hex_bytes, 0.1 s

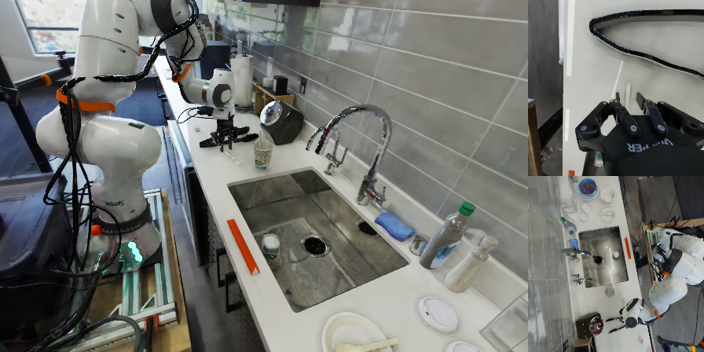R -141 591 1060, 0 100 -3, 79 2 61, 43. Camera 803, 3 57 82, 100 -6 0

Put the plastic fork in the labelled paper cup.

8018028267FB80880585E
